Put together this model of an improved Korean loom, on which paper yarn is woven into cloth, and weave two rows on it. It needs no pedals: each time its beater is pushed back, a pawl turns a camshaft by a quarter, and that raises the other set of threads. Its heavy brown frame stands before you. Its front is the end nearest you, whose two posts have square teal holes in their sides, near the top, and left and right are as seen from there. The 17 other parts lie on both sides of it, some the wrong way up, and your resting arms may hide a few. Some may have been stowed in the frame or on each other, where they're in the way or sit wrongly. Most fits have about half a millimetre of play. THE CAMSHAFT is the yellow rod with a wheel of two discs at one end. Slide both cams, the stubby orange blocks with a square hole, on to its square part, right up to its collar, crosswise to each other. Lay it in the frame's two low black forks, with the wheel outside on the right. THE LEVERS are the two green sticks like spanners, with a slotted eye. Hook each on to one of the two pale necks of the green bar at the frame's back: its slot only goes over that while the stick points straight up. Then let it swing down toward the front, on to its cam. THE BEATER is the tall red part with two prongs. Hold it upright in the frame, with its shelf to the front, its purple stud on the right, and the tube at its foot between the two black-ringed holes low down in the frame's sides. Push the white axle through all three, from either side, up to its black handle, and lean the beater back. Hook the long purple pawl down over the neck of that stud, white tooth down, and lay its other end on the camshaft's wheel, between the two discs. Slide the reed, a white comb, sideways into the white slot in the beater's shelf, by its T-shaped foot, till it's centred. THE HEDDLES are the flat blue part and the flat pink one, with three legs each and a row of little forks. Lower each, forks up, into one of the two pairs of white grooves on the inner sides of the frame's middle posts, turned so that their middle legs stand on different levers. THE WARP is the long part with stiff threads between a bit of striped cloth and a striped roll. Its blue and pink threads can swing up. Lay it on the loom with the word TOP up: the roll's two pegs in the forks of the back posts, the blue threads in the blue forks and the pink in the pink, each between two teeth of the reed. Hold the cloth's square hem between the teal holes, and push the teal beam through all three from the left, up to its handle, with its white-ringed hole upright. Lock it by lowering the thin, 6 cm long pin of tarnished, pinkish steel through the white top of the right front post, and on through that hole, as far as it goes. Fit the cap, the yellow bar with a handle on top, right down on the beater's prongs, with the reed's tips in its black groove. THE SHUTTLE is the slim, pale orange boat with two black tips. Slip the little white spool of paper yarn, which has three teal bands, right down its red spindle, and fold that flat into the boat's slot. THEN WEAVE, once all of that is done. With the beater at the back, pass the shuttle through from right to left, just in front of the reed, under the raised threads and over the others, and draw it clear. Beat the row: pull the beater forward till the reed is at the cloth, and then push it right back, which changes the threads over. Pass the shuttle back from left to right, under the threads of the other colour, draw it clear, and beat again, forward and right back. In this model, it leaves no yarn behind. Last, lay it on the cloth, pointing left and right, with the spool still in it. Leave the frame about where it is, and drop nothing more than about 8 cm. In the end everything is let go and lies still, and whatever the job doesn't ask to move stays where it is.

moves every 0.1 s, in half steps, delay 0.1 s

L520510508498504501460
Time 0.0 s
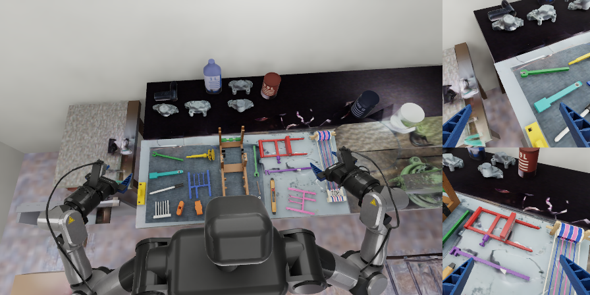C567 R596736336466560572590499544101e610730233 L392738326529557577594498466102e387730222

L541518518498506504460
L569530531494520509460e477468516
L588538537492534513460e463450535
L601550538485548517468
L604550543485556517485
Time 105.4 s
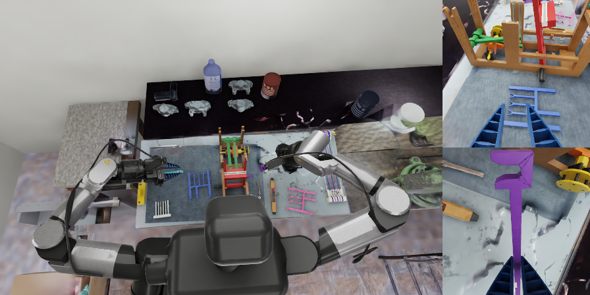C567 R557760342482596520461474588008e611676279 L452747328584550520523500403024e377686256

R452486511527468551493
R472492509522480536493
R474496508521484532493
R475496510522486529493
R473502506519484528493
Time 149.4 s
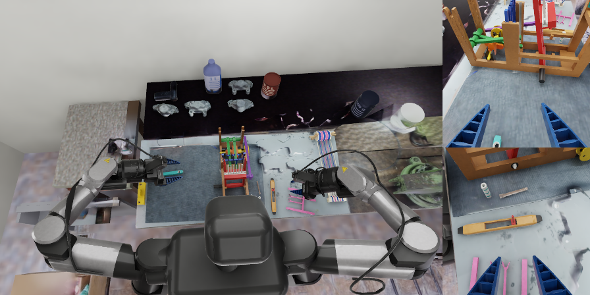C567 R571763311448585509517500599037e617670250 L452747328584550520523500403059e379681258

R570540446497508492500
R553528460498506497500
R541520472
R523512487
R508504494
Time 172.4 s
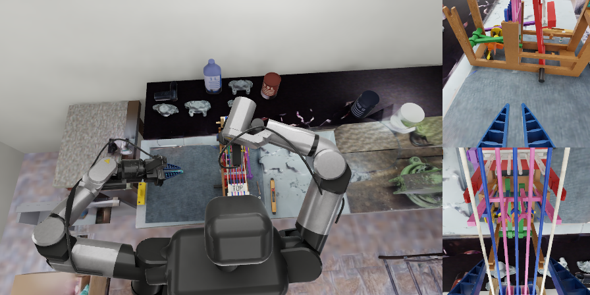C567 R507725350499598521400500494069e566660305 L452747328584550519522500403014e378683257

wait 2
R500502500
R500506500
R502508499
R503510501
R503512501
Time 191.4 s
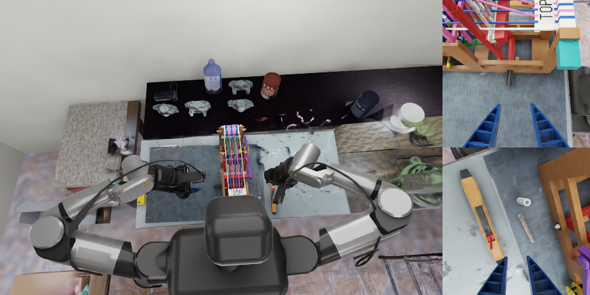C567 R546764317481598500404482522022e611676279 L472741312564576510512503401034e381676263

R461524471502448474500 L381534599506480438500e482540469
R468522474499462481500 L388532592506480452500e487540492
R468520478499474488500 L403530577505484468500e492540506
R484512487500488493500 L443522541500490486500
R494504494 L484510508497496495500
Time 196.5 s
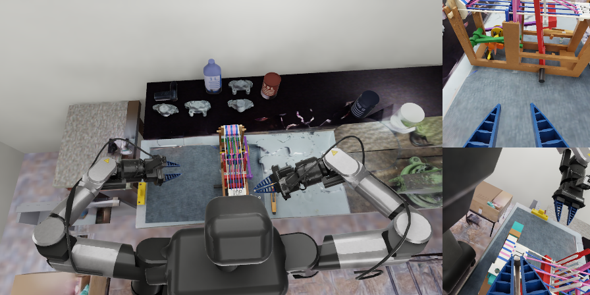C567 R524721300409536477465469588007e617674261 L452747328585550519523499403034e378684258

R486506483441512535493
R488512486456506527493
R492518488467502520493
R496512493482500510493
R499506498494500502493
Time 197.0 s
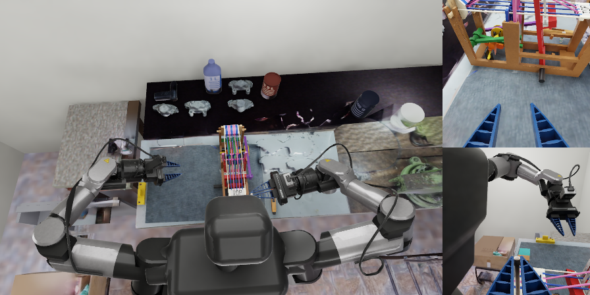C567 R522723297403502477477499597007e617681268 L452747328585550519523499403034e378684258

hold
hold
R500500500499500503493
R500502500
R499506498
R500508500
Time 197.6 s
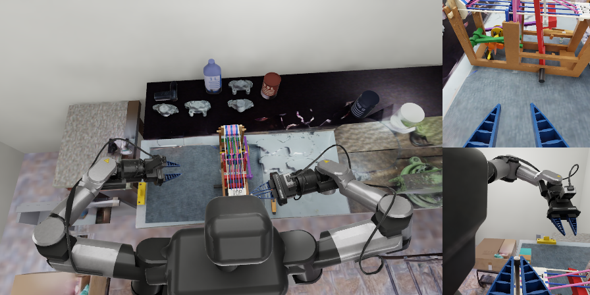C567 R522724296403501477477500597007e617682269 L452747328585550519523499403034e378684258

R500510500
R500512500
R500512500
R500512500
R499510498
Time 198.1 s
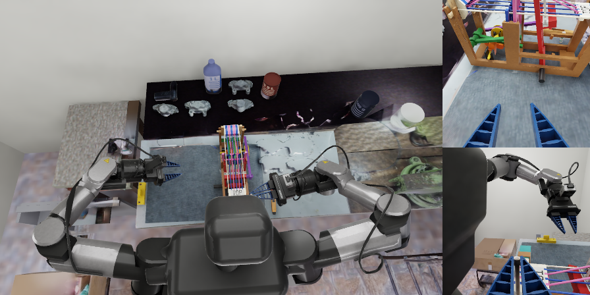C567 R522726297403501477477500597007e617683270 L452747328585550519523499403034e378684258

R501512497
R502512499
R500512500
R499512498
R499512498
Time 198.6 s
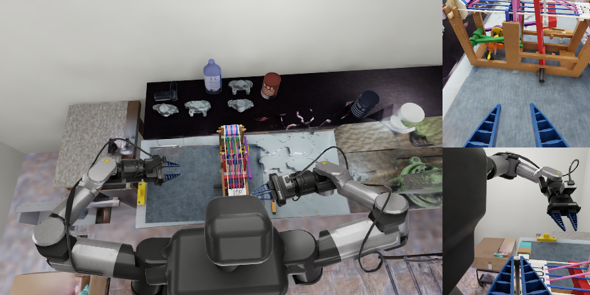C567 R522728297403500477477500597007e617684271 L452747328585550519523499403034e378684258

R500512500
R500512500
R500512500
R500512500
R502512499
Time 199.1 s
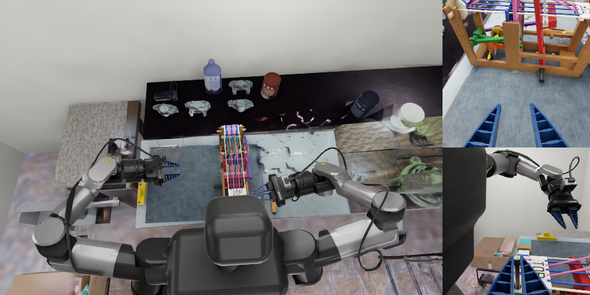C567 R522730297403500477477500597007e617685272 L452747328585550519523499403034e378684258

R501512497
R499512498
R499510498
R500506500
hold
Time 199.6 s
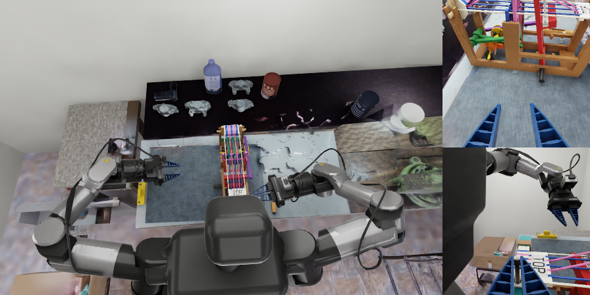C567 R522733297403500477477500597007e616686273 L452747328585550519523499403034e378683257

hold
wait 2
R501502497501500502514 L481510489501494502492
R501500497501500502508 L462520480501486502492
R500500500500500500505 L434538467501460504500
L419548458501440504500
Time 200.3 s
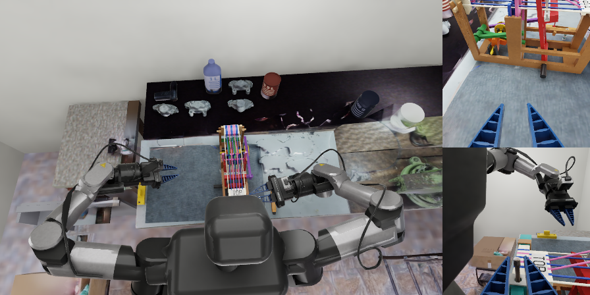C567 R522733296403500477477500597016e616687273 L449748327584550523526501404027e378681254

R509500503 L427546453498440501500
R509498503 L447536464498454501500
R515500504 L439538464500442500500
R531500506 L423542460508426494500
R546502510 L409550450511410491500
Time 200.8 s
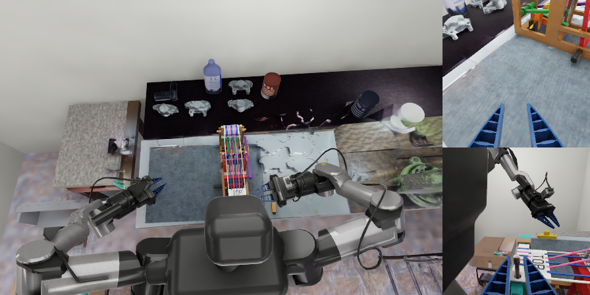C567 R524733297403500476476499597015e616686273 L432757319561547563569506428026e380669240

R559512537499506491500 L388558445517398489500
R568522562500510483500 L367572435520386487500
R579528582503520469500 L355586424515394490500e465632541
R586530592505528458500 L362590417510410493500e475642527
R592530597506532452500 L402570429504444495500e487602502
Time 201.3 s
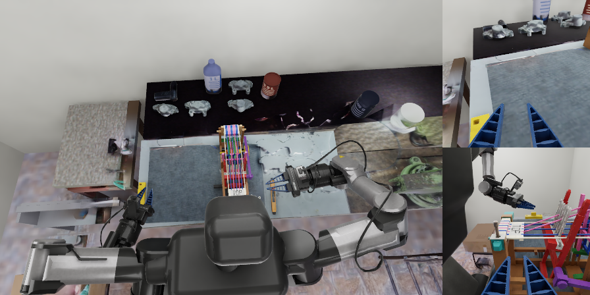C567 R538737307402512483483503599015e617685271 L415762313521528594597502478026e377680242

R592528597505532453500 L453542455499478496500
R582522587506526462500 L479512487502494499500
R573518576507520471500 L495504496
R555514557505514482500
R538510542503508491500
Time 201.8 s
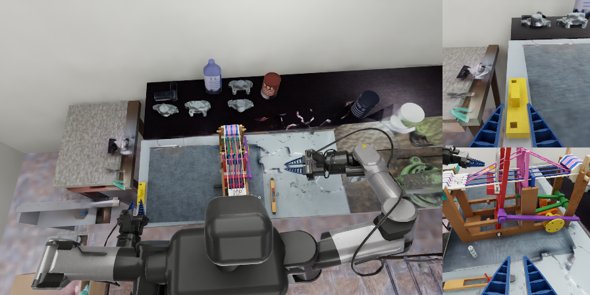C567 R561745331413548509510501599015e617680267 L401772303496526597600500504026e375694242

R519506521 Le500498483
R504500507 Le500498483
hold
hold
hold
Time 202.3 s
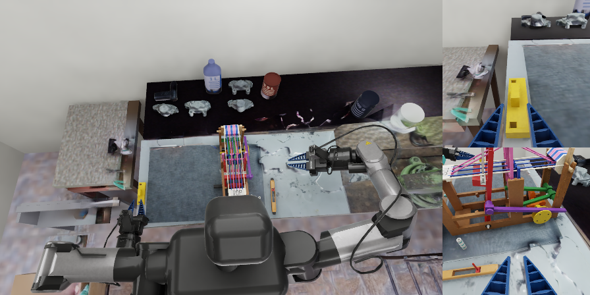C567 R565746335414550511513500599015e617680269 L401772303496526597600499504026e375694240

hold
hold
hold
hold
hold
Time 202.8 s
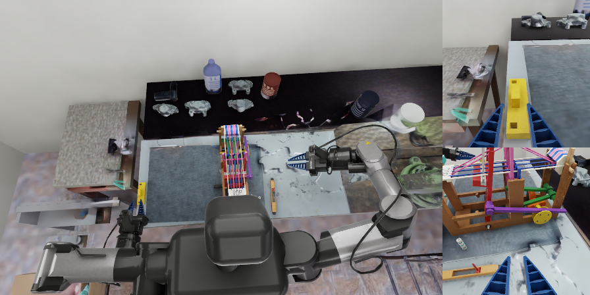C567 R565746335414550511513500599015e617680269 L401772303496526597600500504026e375694240

L500510514
L499518527
L500518536
L500516539
L500512536
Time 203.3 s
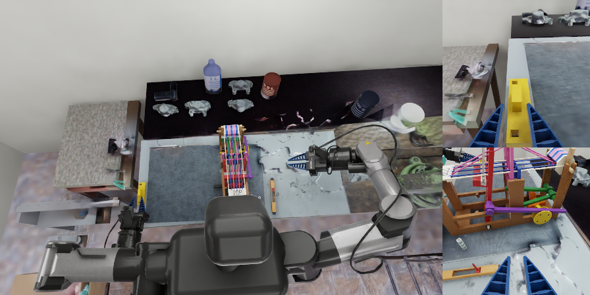C567 R565746335414550511513500599015e617680269 L401775307496526596600500504026e375696241

L502508532
L503504522e500508493
L503500515e501506490
hold
hold
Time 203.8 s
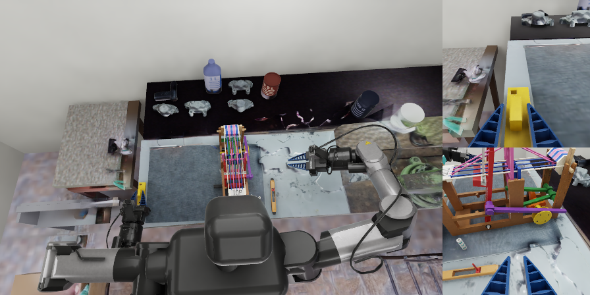C567 R565746335414550511513500599015e617680269 L401777314497525597600500504026e375698241

hold
hold
hold
L500502500500500500474
L500502500500500500474
L500500500500500500487
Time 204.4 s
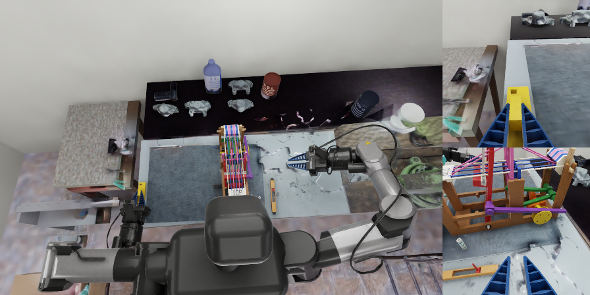C567 R565746335414550511513500599015e617680269 L401777314496526597600500504013e375697241

L500500500500500500489
L500500500500500500488
L500500500500500500488
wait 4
L500474500
L502448499
L508412502500508500490
L516390506499516498490
L537378512499532496490
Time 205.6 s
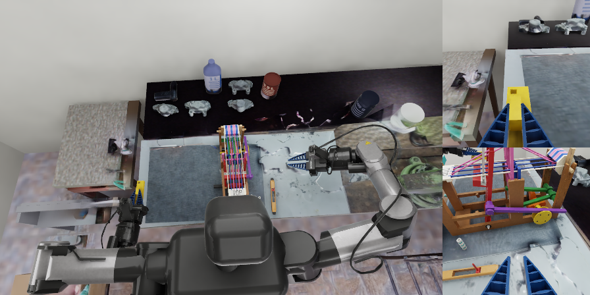C567 R565746335414550511513500599015e617680269 L402765313500527596600499500012e376685241

L555378514498544494490
L571388515498556494490
L584398518497564492490
L595412520497568492490e548434518
L604420522499568491490e530464526
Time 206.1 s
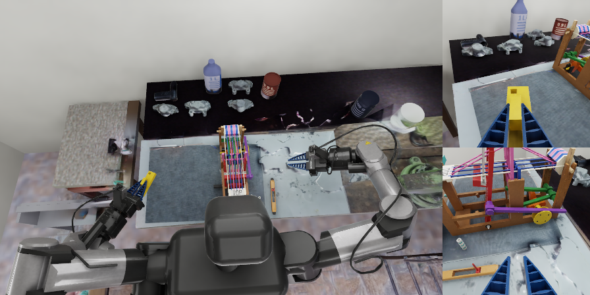C567 R565746335414550511513500599015e617680269 L420738317546528584589487456012e388654241

L613434521501564490490
L617440523502558492490
L622450524502550492490
L624454523502544492490
L627460523503538493490
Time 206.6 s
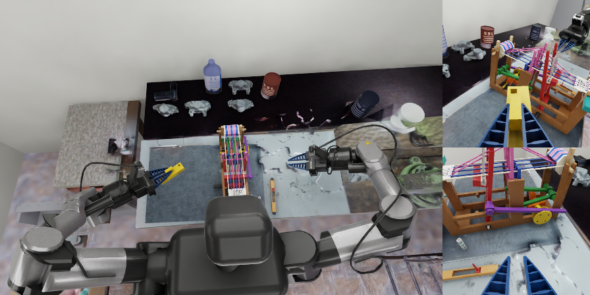C567 R565746335414550511513500599015e617680269 L450723322584523549554479418012e389654247

L628464525505532497490
L612470523504524499490
L586478520502516499490e519494567
L610482520500520500490e552464602
L630492518497526502490
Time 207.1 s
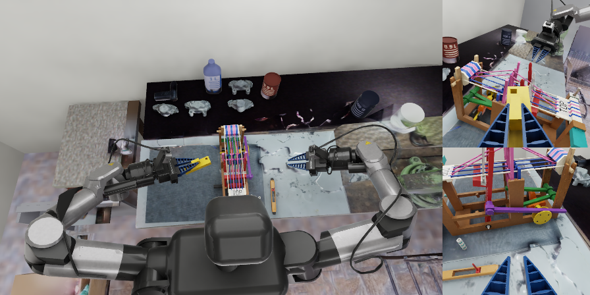C567 R565746335414550511513500599015e617680269 L476716327593521531535480408012e387662258

L635500518496530505490
L619504516499530506490
L605504513498530504490
L576510509497524502490
L555514506499520503490e549518551
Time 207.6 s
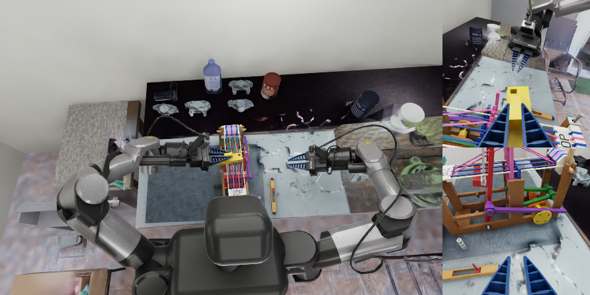C567 R565746335414550511513500599015e617680269 L505716332597524507512479403012e408656285

L527510504500510500490e521516527
L512502499
hold
hold
hold
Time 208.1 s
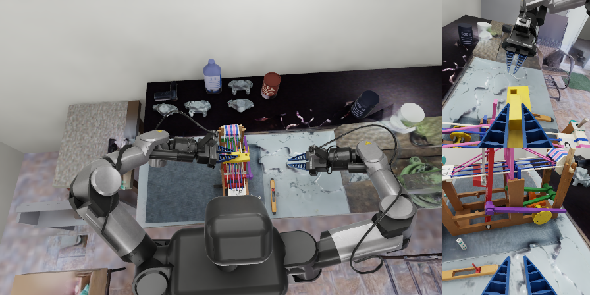C567 R565746335414550511513500599015e617680269 L510717333597525501507479403012e413658290

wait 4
L498502497498502501490
L495504496
L494510499
L497510499
L499512498
L499512498
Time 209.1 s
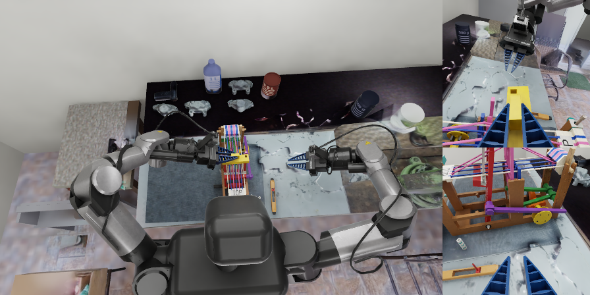C567 R565746335414550511513500599015e617680269 L510719332597525500505478403012e413658291

L499512498
L502510499
L502510499
L501512497
L501512497
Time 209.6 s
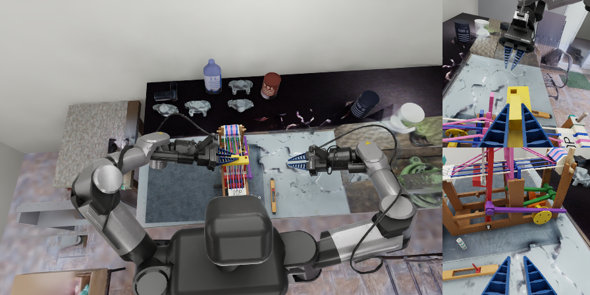C567 R565746335414550511513500599015e617680269 L510721332597525500506478403012e413660292

L501512497
L501510497
L500508500
L500508500
L500510500e491512501
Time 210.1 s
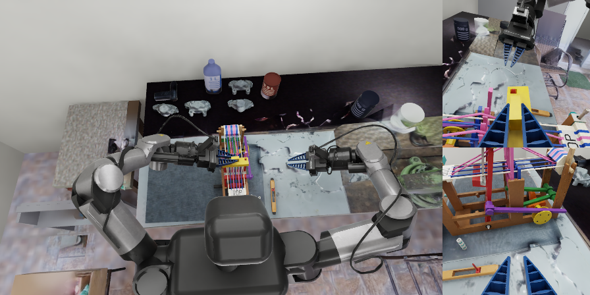C567 R565746335414550511513500599015e617680269 L510723331597525500506478403012e413661292

L502510499e488512501
L500506500
hold
hold
hold
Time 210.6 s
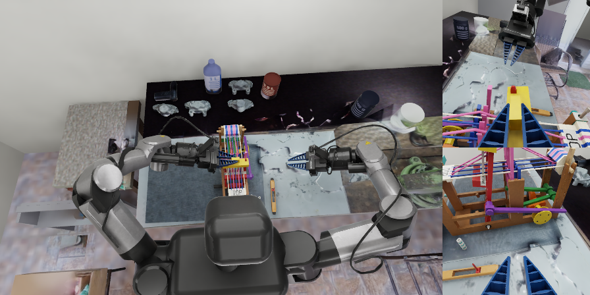C567 R565746335414550511513500599015e617680268 L510725331597525500505478403012e412663293

hold
R489512483498498501509 L497502499501500502514
R477522465498498501509 L497502499501500502508
R463540441500496500506 L500500500500500500505
R453548423500494500500
R445554411496492501500 L484496501
R443556408496492501500 L469492501
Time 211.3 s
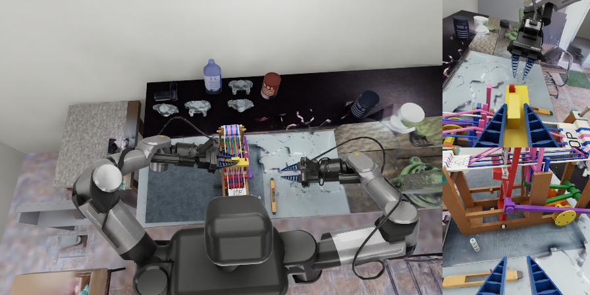C567 R556754323414550508508499600023e618679264 L510725330597525500505478403020e411663292

R449552416497494499500 L446486502
R454546425497494499500 L433482501
R466534443 L419508501503496505500
R475526456 L412534499507494510500
R488514479 L397552494511492517500
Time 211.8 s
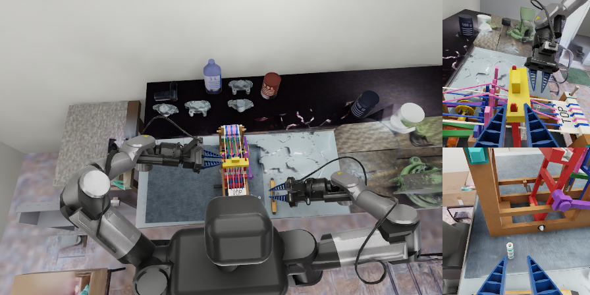C567 R545765305414551503503500600023e619679261 L494725330596528501507480402020e404661286

R497506492 L387556494515488522500e441510441
L384558496514486524500e439510435
L384556496514486524500
L396550495512490521500
L408544496510492515500
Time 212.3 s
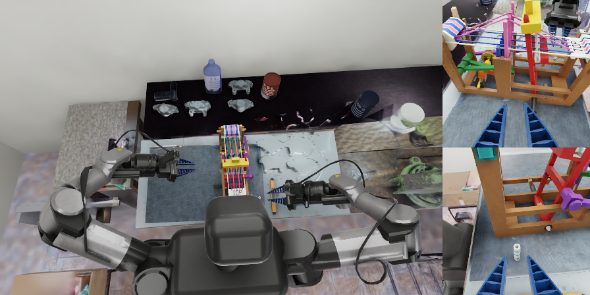C567 R544766303414550503503500600023e619679261 L465740329588545515519494402020e391663272

L431532498507496510500
L450526497503498505500
L474514498
L489508498
hold
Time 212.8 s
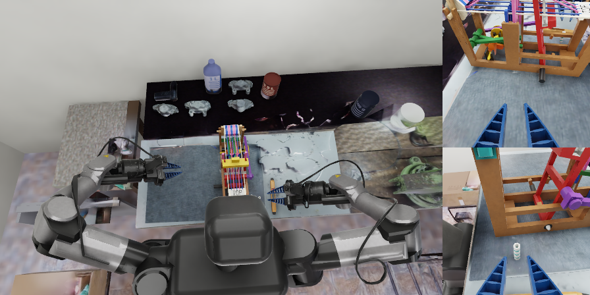C567 R544766303414551503504500600023e619680262 L452746328584550519522500402020e388665267

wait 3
R488512501500494500500
R478524503500488500500
R471530503501486502500
R471528503501488502500
R471522500500492500500
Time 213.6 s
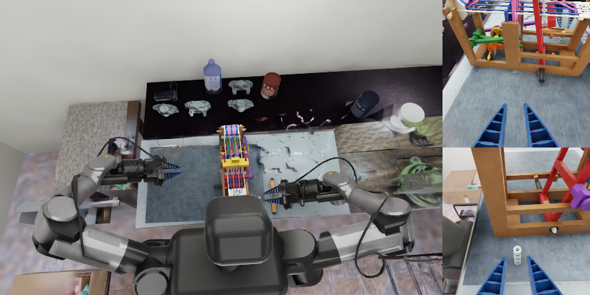C567 R540771304413550497496500600023e618684267 L452746328584550519522500402020e388665267

R473518499
R480510499
R488504496e502512496
R494500499e504508492
hold
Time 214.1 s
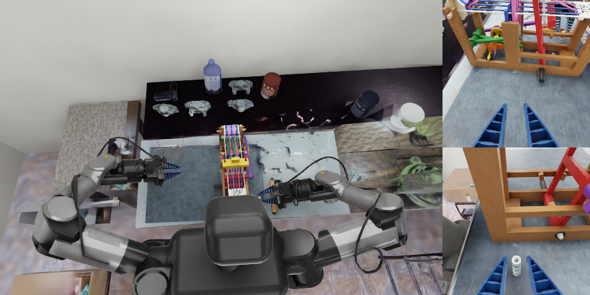C567 R535774304414550495494500600023e617688271 L452746328584550519522500402020e388665267

hold
hold
hold
R500498500500500500476
R500498500500500500476
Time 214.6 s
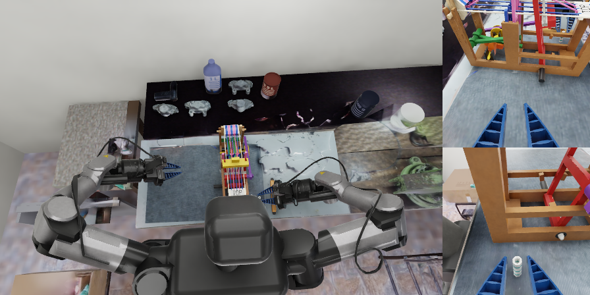C567 R535774304414550495494500600017e617688270 L452746328584550519522500402020e387665267

R500500500500500500489
R500500500500500500491
R500500500500500500491
R500500500500500500491
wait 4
R500474500
R501450502
R524428518503504501491
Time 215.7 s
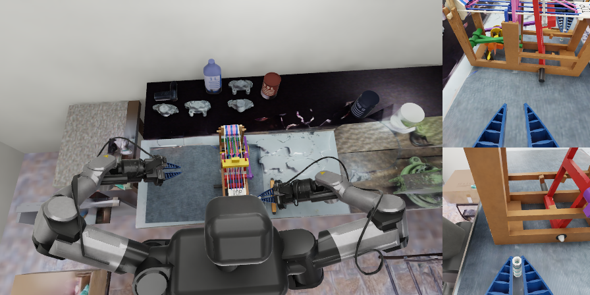C567 R535771303414550494494501600009e618686269 L452746328584550519522500402020e387665267

R547418531501508502491
R568444544501510502491
R576472552503512501491
R560502539500510500491
R541520525500506500491
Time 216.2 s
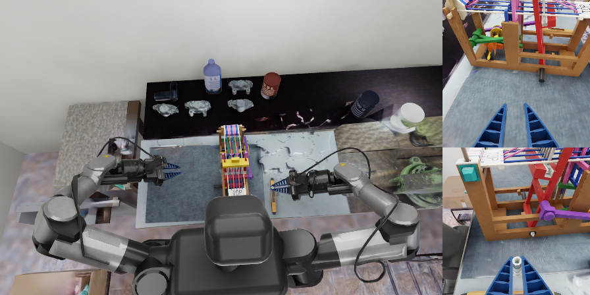C567 R548759312413549501501501600009e618680263 L452746328584550519522500402020e387665267

R517518508
R504506502
hold
hold
R499502498499500503491
R500504500499500506491
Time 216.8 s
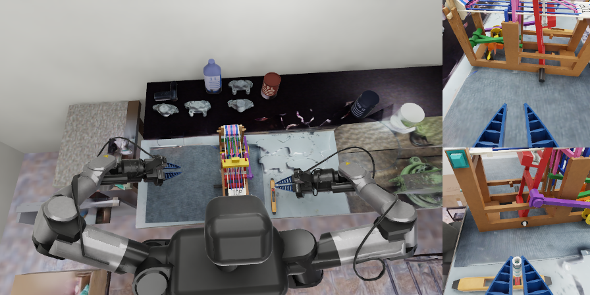C567 R552761314413549502503501600009e618681264 L452746328584550519522500402020e387665267

R502510499
R500512500
R499510498
R500510500
R500512500
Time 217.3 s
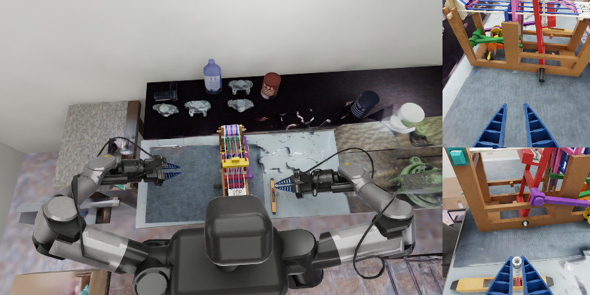C567 R552763314412547502503501600009e618683266 L452746328584550519522500402020e387665267

R500512500
R500510500
R500510500
R500512500
R500512500
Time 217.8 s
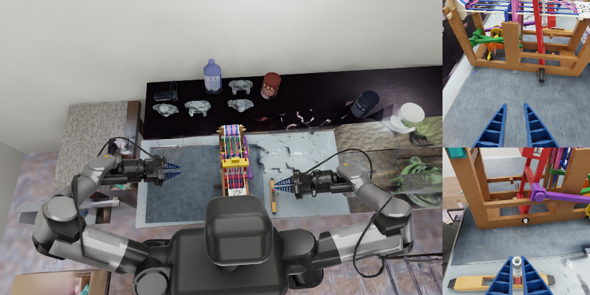C567 R552765314412547502503501600009e618684266 L452746328584550519522500402020e387665267

R500512500
R500512500
R500512500
R500510500
R501510502
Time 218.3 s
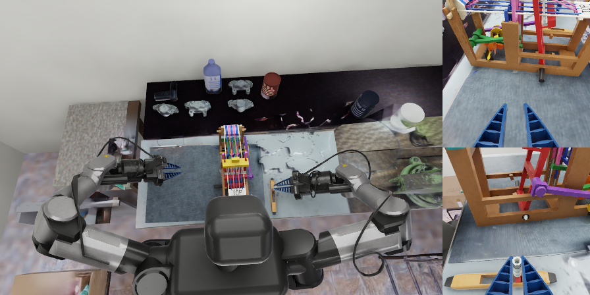C567 R552768314412547502503501600009e618685268 L452746328584550519522500402020e387665267

R501512502
R500512500
R500510500
R500508500
R500510500
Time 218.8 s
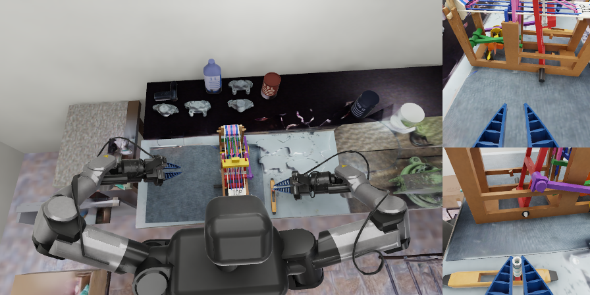C567 R552770314412547502503501600009e618687269 L452746328584550519522500402020e387665267

R500512500
R500510500
R500506500
hold
hold
